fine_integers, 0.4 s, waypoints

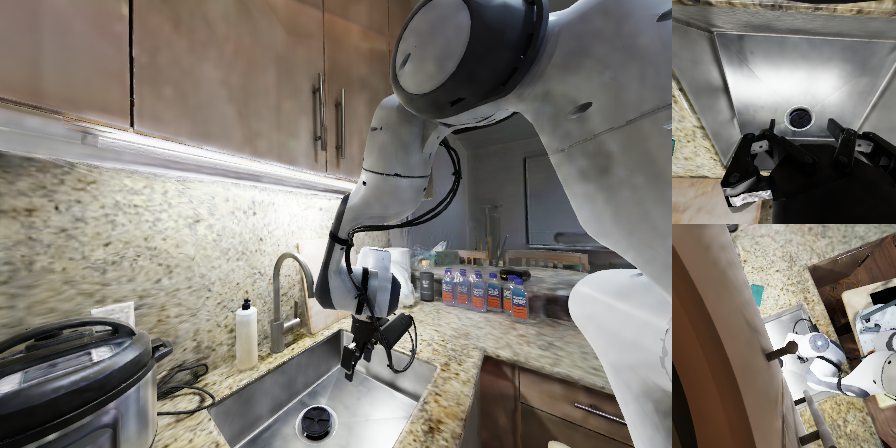R 486 -128 190, 19 4 -98, -12 99 2, 88. Camera 111 324 587, 70 -71 1, -71 -70 -2
48604,-12805,18989,-1790,29392,443,8845

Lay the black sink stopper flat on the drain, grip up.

48111,-12354,19243,-1717,29378,684,8831
